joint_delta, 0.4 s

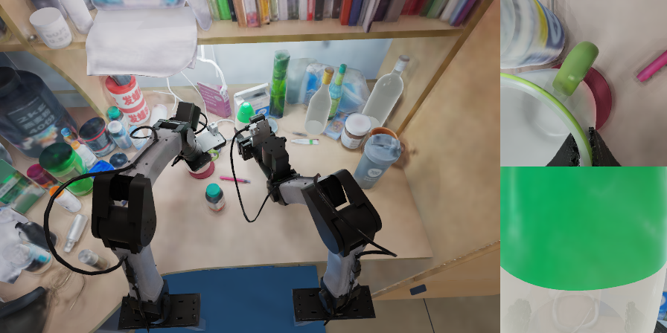R joints 24 107 48 52 0 1, 471 -17 176, 91 41 -11, 41 -91 0, 61. L joints -13 110 85 -47 4 44, 418 125 91, 28 -14 -95, -82 -55 -16, 8. Camera -88 -14 897, 51 -1 -86, -4 -100 -1

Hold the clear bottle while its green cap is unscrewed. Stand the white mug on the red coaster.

R500500500500500500480 L499503471514505513492
